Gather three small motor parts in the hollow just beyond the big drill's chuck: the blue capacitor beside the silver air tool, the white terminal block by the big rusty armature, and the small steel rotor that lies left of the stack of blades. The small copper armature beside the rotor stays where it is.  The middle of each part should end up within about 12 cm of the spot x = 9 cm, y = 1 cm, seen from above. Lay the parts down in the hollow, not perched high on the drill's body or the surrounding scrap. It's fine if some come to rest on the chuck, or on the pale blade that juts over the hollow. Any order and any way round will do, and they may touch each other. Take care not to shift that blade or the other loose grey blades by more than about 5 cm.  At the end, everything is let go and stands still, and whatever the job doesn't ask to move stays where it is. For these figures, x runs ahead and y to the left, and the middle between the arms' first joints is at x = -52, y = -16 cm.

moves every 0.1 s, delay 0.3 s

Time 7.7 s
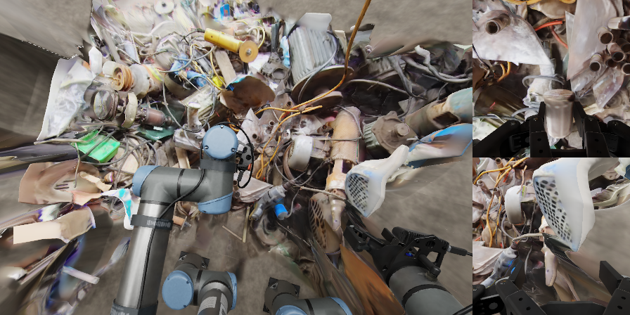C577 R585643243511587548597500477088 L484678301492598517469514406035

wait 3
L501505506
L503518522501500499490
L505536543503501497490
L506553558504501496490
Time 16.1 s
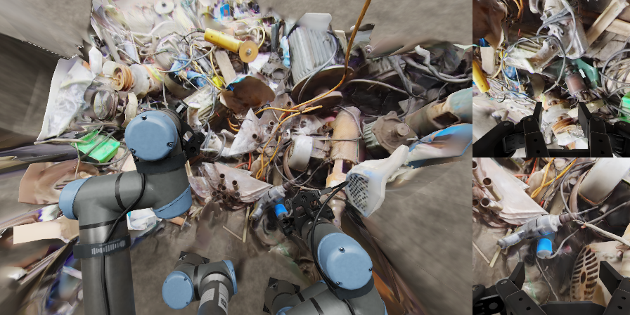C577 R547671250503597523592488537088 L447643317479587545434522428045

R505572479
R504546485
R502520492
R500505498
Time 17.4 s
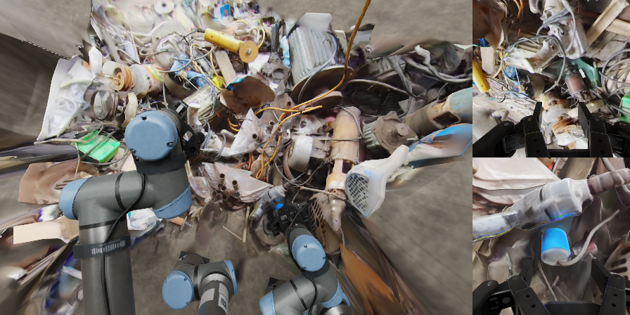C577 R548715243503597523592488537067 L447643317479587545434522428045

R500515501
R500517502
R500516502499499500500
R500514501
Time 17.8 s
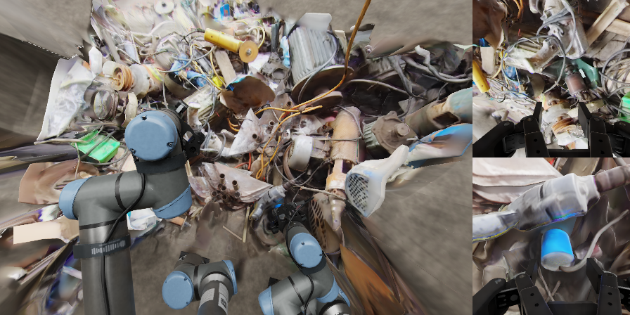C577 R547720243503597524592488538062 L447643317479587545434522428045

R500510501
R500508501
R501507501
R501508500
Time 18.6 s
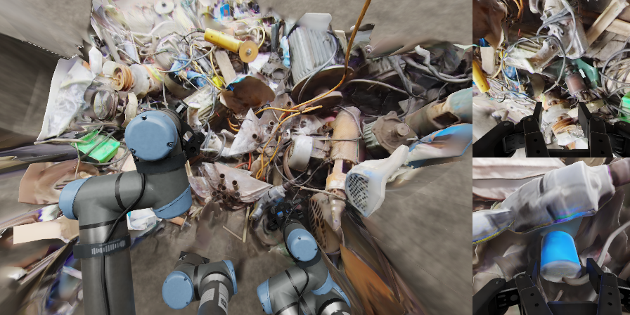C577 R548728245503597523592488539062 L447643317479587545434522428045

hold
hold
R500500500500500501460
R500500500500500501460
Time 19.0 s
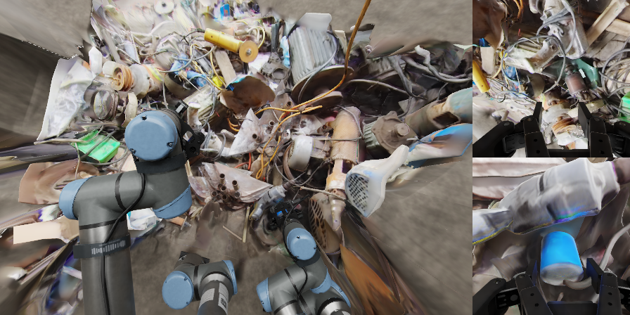C577 R548730245503597523592488539062 L447643317479587545434522428045

R500500500500500500460
R500500499500500500460
R500500499500500500460
R500500499500500500460
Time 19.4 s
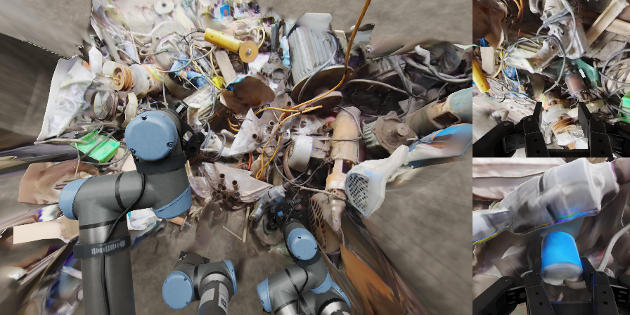C577 R548730245502597523592489539049 L447643317479587545434522428045

R500494499
R500488498
R499483498
R499482498
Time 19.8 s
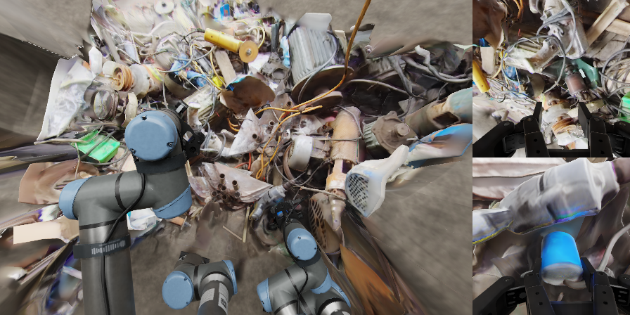C577 R548730244503597523592488539049 L447643317479587545434522428045

R499482498
R499483499
R499486499
R500492500
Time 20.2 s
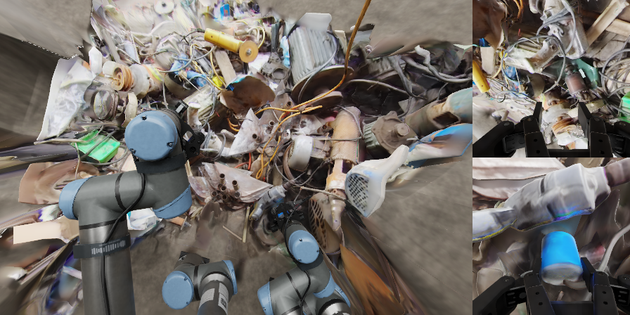C577 R548724243503597523592488539049 L447643317479587545434522428045

R500496500
hold
hold
hold
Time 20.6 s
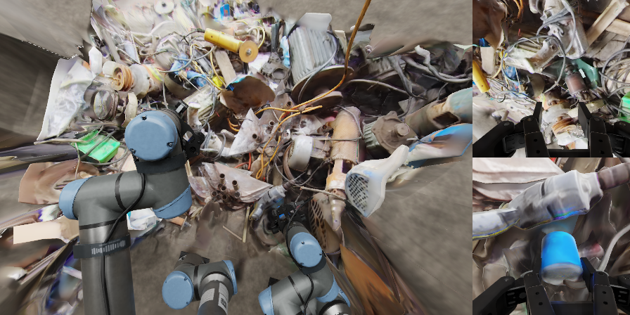C577 R547720243503597523592488539049 L447643317479587545434522428045

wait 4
R496492505500498500490
R485471516501492498490
R472444526501485495490
R463423530501480493490
R461417526501478493490
R467425519501480494490
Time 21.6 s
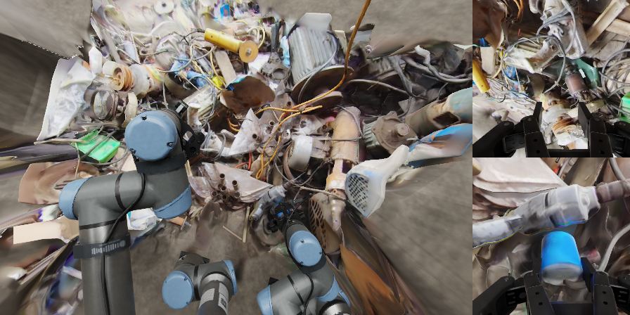C577 R544713246503597524589487544049 L447643317479587545434522428045

R478449510501487496490
R491477504501494498490
R497496500
hold
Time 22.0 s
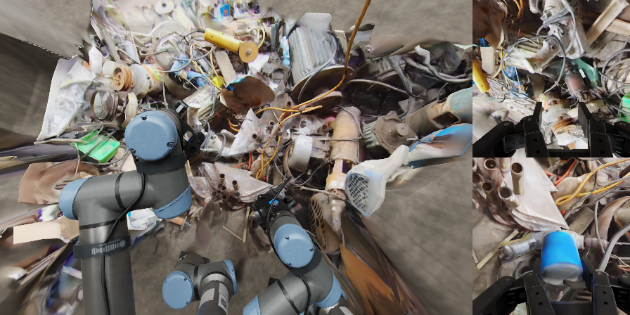C577 R531685255504596527574479564049 L447643317479587545434522428045

hold
hold
hold
hold
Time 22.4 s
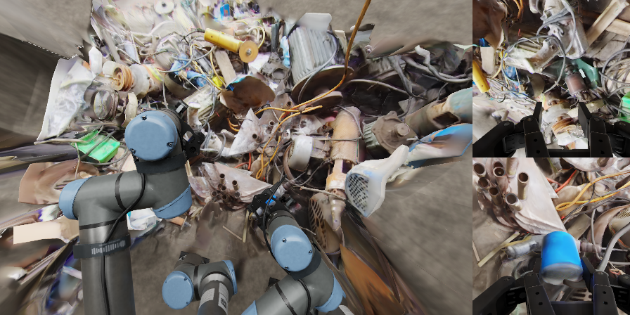C577 R529681255504596528571478567049 L447643317479587545434522428045

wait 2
R498500505
R489500518500498499490
R477500538500495498490
R466504557500492497490
R457511573501490497490
R452521583501489497490
R449532589501489496490
R450543589500489496490
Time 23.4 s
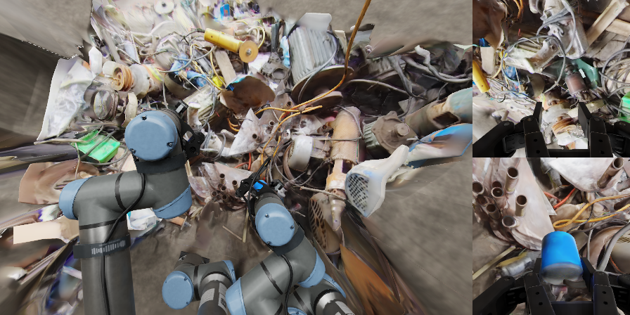C577 R520682270505596528566476571049 L447643317479587545434522428045

R454552585501489496490
R460557576501489496490
R468555564501491496490
R476546548500493497490
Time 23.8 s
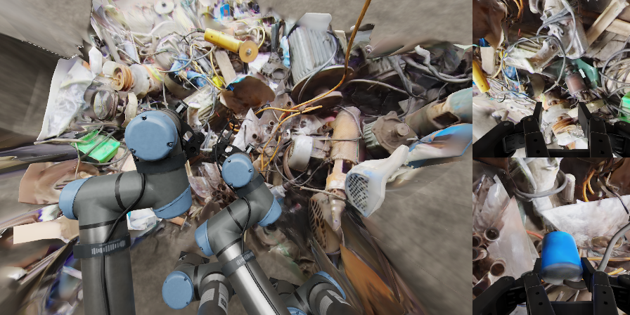C577 R500695301505595530554472580049 L447643317479587545434522428045

R486531530500496498490
R494515513
R499504504
hold
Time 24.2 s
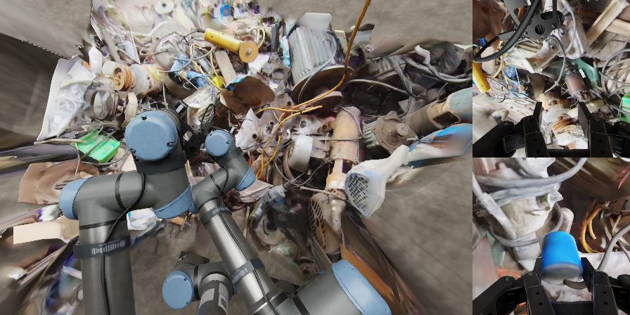C577 R488713323506595532543469585049 L447643317479587545434522428045

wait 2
R501506500
R501512500
R501515500
R500510500
R501508500
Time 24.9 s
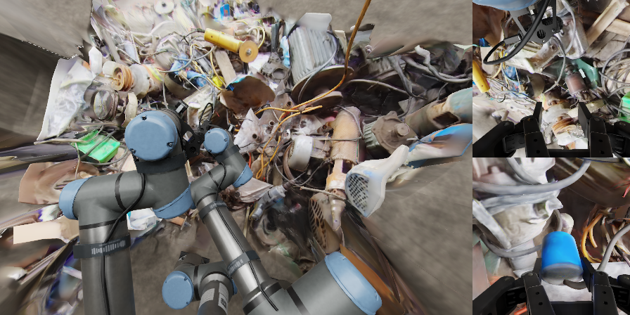C577 R487716325506595532542469585049 L447643317479587545434522428045

R501507500
R501508500
R500507500
R500504500500500500514
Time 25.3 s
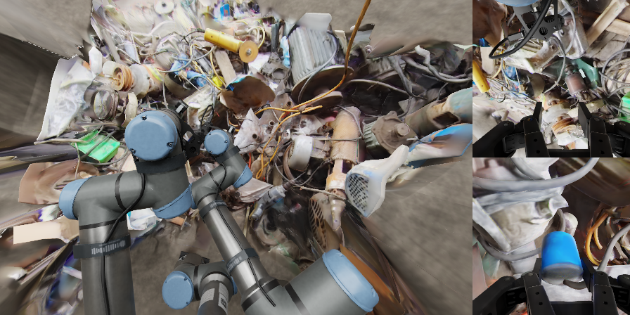C577 R487719325506595532542469585049 L447643317479587545434522428045

R501502500500500500513
R501501499500500500513
R501501499500500500510
R500494500
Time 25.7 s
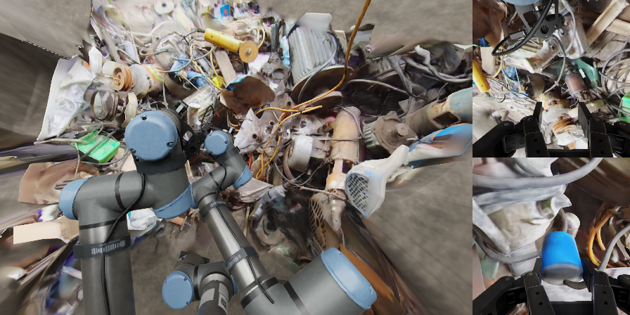C577 R487721325506595532542469585050 L447643317479587545434522428045

R500487500
R500482500
R500482500
R500482500
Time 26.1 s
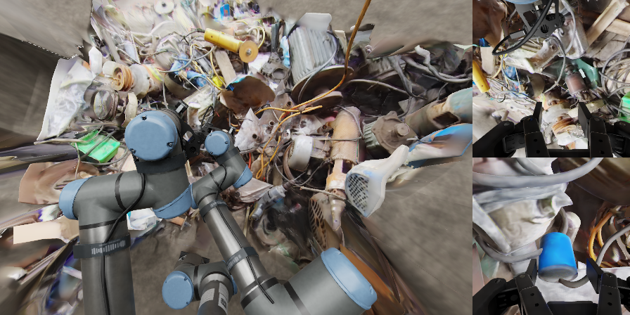C577 R487721325506595532542469585062 L447643317479587545434522428045

R500486500
R500491500
R500496501
R500498500
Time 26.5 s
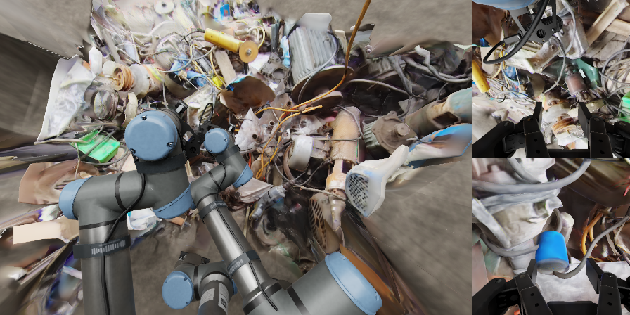C577 R487715325506595532542469585062 L447643317479587545434522428045

hold
hold
hold
hold
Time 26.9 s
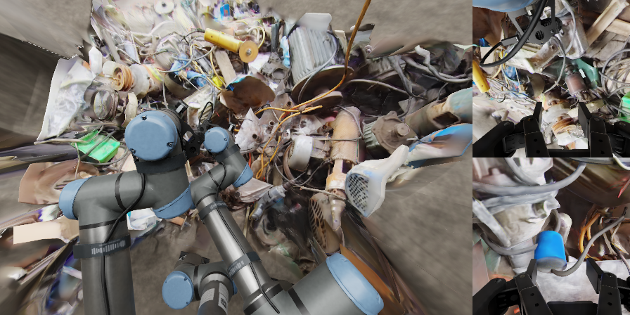C577 R487713325506595532542469585062 L447643317479587545434522428045

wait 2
R512487502500502501500
R544453506500507504500
R585410504500513507500
R616378493500517509500
R579416490500512506500
R578419479501512506500
R575425470501511506500
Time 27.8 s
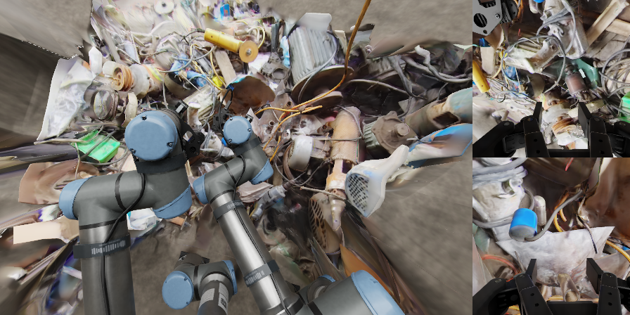C577 R508692326504595531553472580062 L447643317479587545434522428045

R577422467502511506500
R533465482501505503500
R507492496
hold
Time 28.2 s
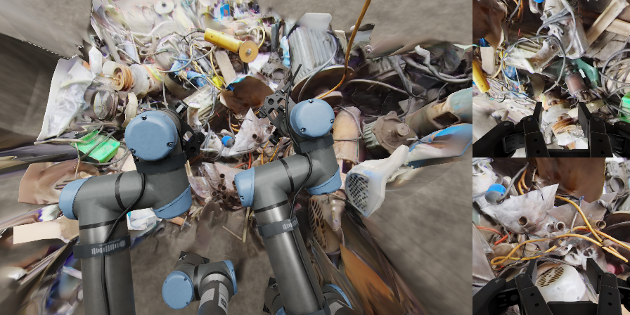C577 R539660319501595531567476570062 L447643317479587545434522428045

hold
hold
hold
L498504503500501501500
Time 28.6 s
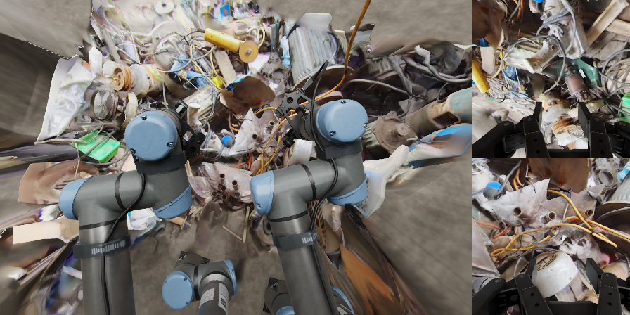C577 R544655316500595532570477568062 L447643317479587545434522428045

L492513510498503503500
L483528520496507506500
L473543528494510509500
L465556532493513511500
L459566533491515513500
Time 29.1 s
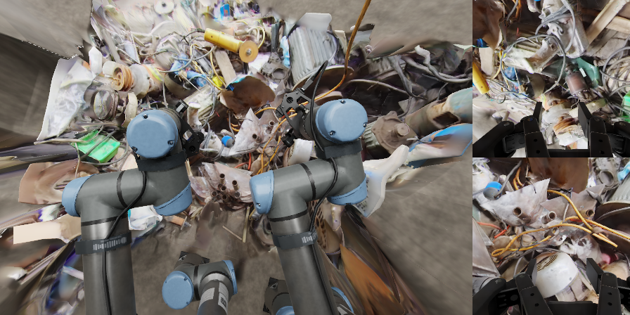C577 R544655316500595532570477568062 L446645319478587545432519429045

L455573531489517514500
L453579528488518514500
L453581522487518514500
L454581515487518513500
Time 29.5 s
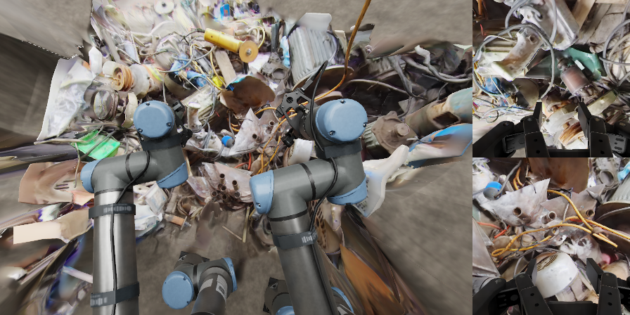C577 R544655316500595532570477568062 L433666330473588540419502441045

L458576508487517512500
L462569503488515509500
L469557499490513508500
L477544497492510506500
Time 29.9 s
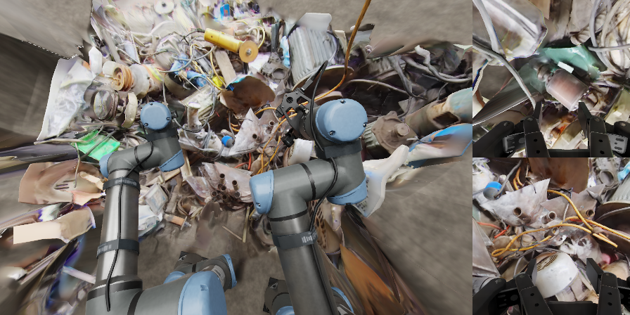C577 R544655316500595532570477568062 L416696337467589532409479463045

L486527497495506504500
L493512499498502501500
L497503499
hold
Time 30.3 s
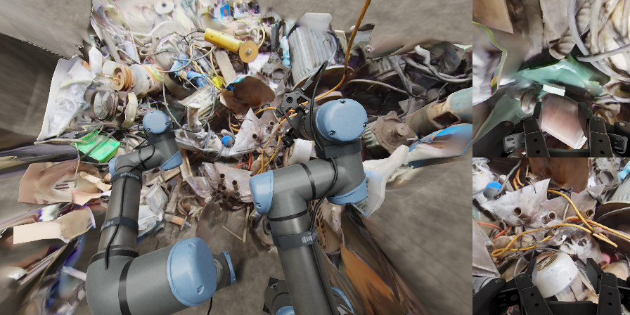C577 R544655316500595532570477568062 L406715337463589527407467481045

hold
hold
hold
L499505502500500500507
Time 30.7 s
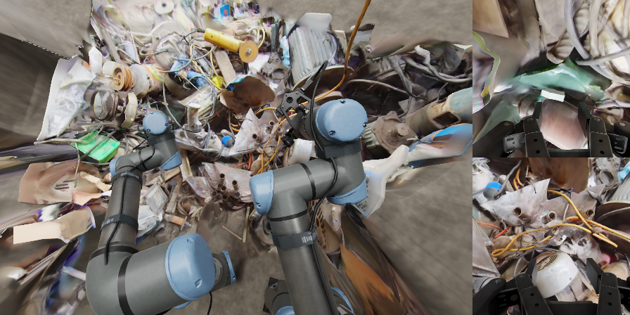C577 R544655316500595532570477568062 L404717337463589526407467482045

L497511504500500500507
L496516506500500500506
L496516506
L498510504
L497510504
L496511505
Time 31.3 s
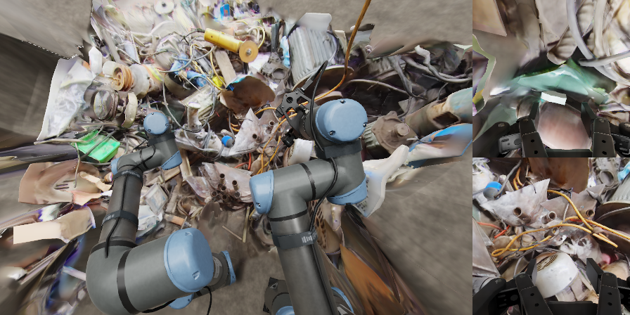C577 R544655316500595532570477568062 L403721338463589526407467482052

L495515506
L496515506
L497510505
L498507504
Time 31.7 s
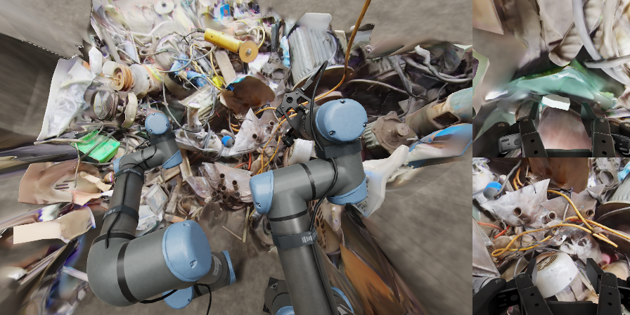C577 R544655316500595532570477568062 L402725340463589526407467482052

L498505503
L498507503
L498507503
L499507503
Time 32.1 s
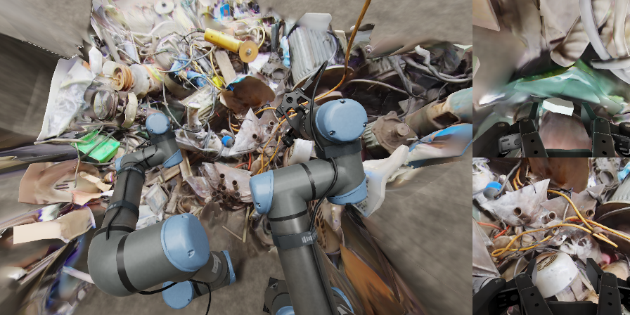C577 R544655316500595532570477568062 L401729341463589526407467482052

L499507503
L499504502
L499501501
L499500501
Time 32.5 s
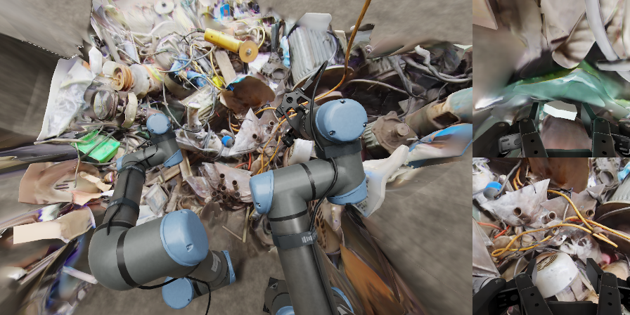C577 R544655316500595532570477568062 L401731342463589526407467482052

hold
L500500501500500500460
L501500500499500500460
L501500500499500500460
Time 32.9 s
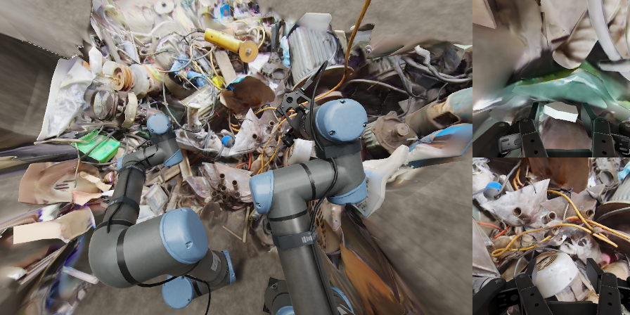C577 R544655316500595532570477568062 L400732342463589526407467482052

L500500500500500500460
L500500500500500500460
L500500499500500500460
L501494497
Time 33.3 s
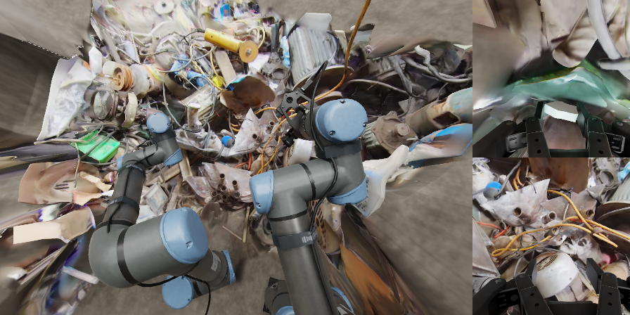C577 R544655316500595532570477568062 L400732342463589526407467482042

L503488495
L504484494
L504484494
L503484494
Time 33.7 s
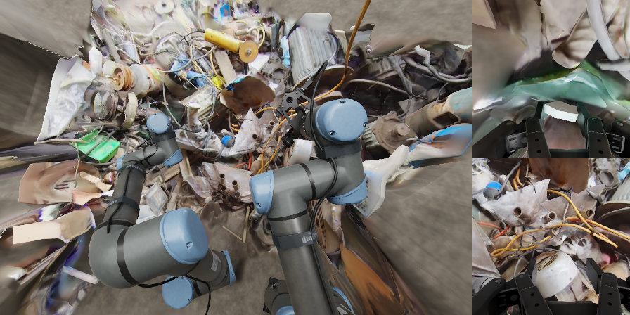C577 R544655316500595532570477568062 L401731342463589526407467482041

L504484493
L503487495
L502492497
L500497499
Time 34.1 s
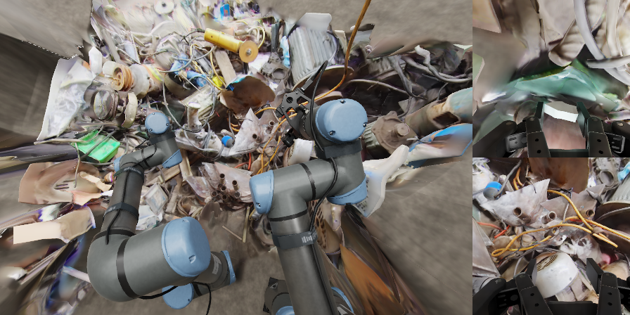C577 R544655316500595532570477568062 L402726340463589526407467482041

L500498500
hold
hold
hold
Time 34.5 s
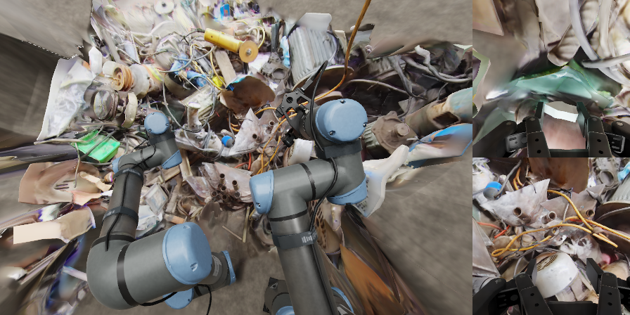C577 R544655316500595532570477568062 L403723339463589526407467482041

L502495500
L508484499501498498490
L516469498501495496490
L524453496501492493490
L530441491501490492490
L535432484501489491490
L539426476501488491490
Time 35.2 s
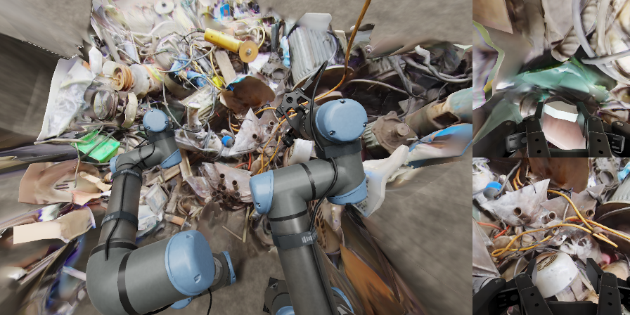C577 R544655316500595532570477568062 L406716338465590525407470478041

L541425469500488491490
L541427462500488492490
L538434460500489493490
L532444461500490494490
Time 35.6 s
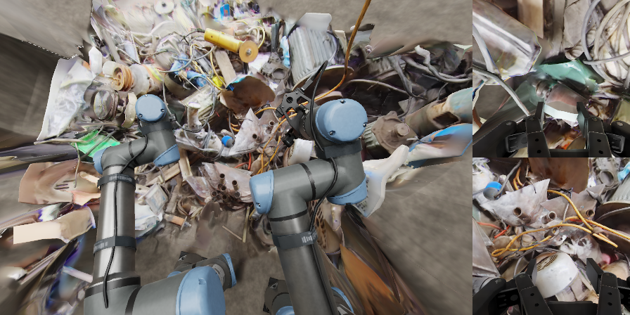C577 R544655316500595532570477568062 L419691332472594521409481465041

L525458468499492495490
L516474478499495497490
L507488491
L502497498
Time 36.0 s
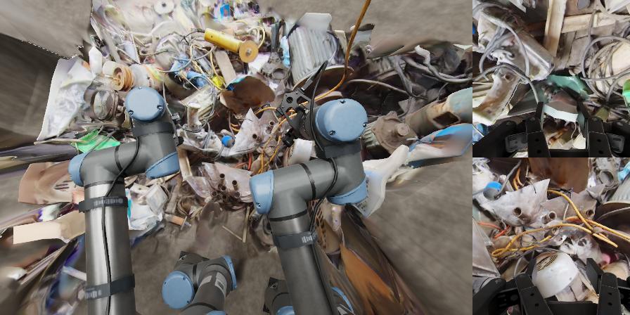C577 R544655316500595532570477568062 L433668318477596517413488452041

hold
hold
hold
L504503503
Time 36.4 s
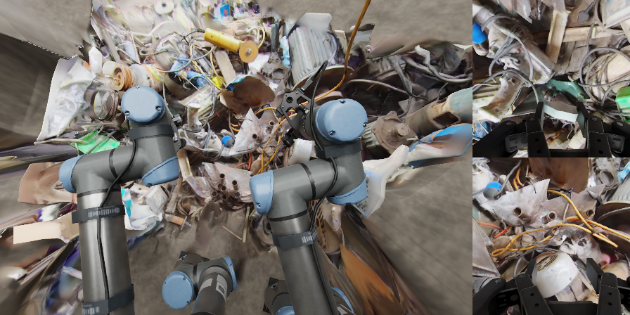C577 R544655316500595532570477568062 L436663314479596516414489450041

L514510509500497499490
L529521518499494497490
L545531525498491496490
L559541528498489495490
L570549528497487495490
L577554525497486495490
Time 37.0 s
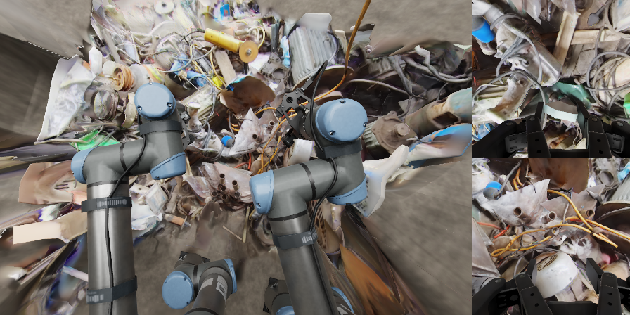C577 R544655316500595532570477568062 L443668318480597515417491445041

L582557520496486496490
L582557512496486498490
L577555506496487499490
L566548501497489500490
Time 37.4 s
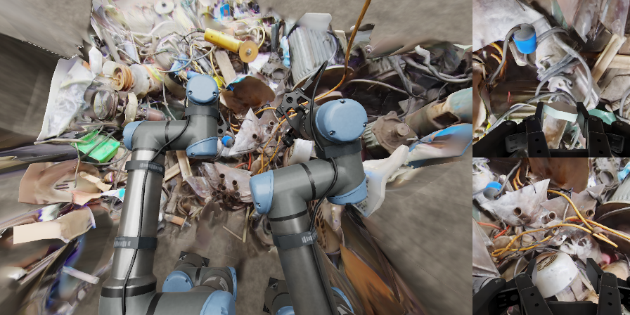C577 R544655316500595532570477568062 L468686328484598508426494433041

L551538499498492500490
L532524498499495500490
L514511499
L504503500
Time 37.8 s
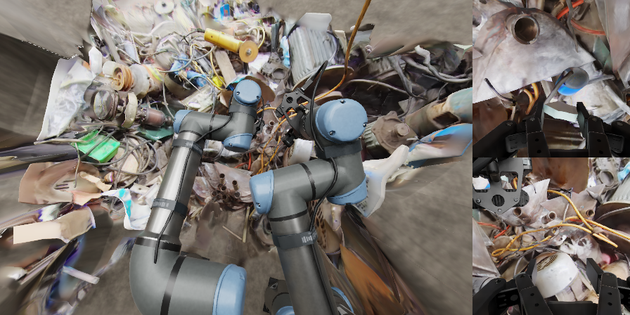C577 R544655316500595532570477568062 L495705331485599501438492422041

hold
hold
hold
hold
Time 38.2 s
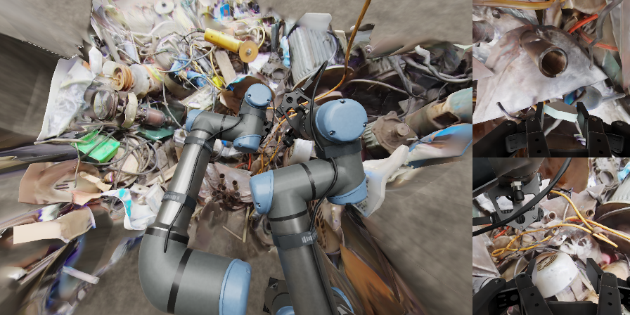C577 R544655316500595532570477568062 L501709331485599500440491420041

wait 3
L500506500
L500511500
L500515500
L500510500
L500507499
L499506499
L499507499
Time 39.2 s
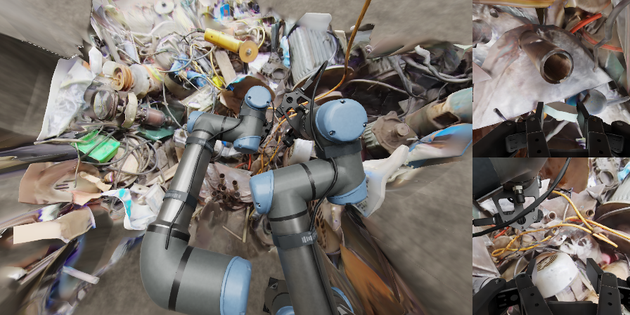C577 R544655316500595532570477568062 L501713331485599500440491420041

L499507500
L500504500499500500514
L500502500499500500511
L499500499500500500511
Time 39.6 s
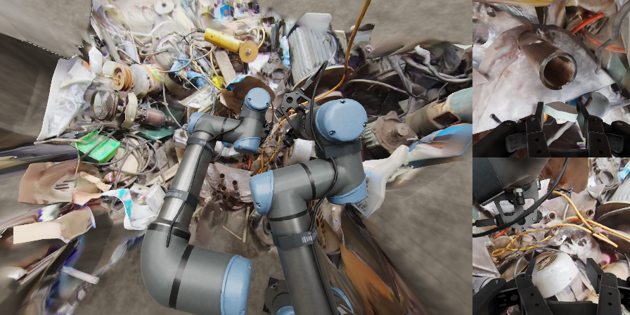C577 R544655316500595532570477568062 L501715331485599500440491420041

L499500499500500500505
L499493499
L499486501
L499483500
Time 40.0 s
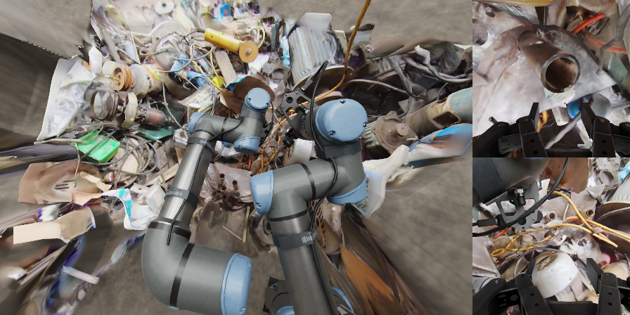C577 R544655316500595532570477568062 L501716331485599500440491420052

L500483500
L500482500
L500486500
L500492500
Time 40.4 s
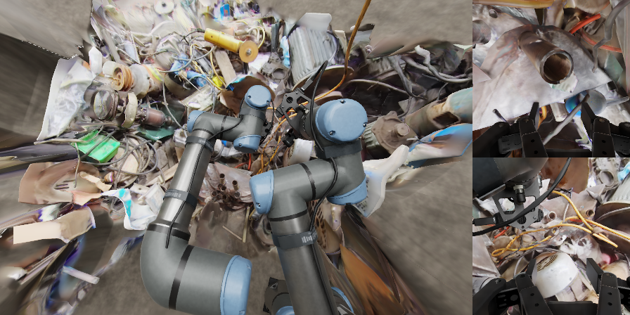C577 R544655316500595532570477568062 L501712331485599499440491420052

L500497500
hold
hold
hold
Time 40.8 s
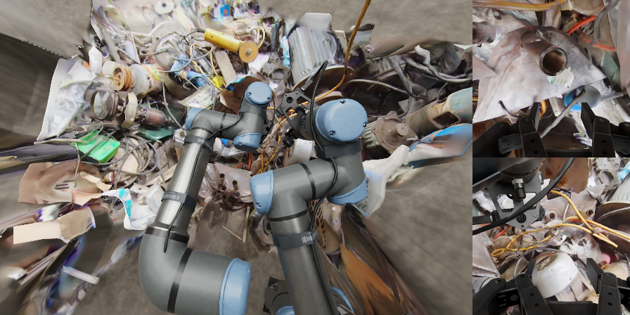C577 R544655316500595532570477568062 L501708331485599500440491420052

hold
L482471497502497500500
L445410483504490499500
L413359463507483499500
L437398469505487499500
L460435472504491499500
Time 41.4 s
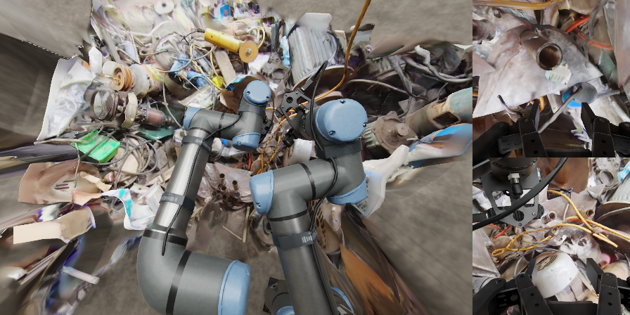C577 R544655316500595532570477568062 L497701330485599500442491419052

L485478488501497500500
L488482491
L500501500
hold
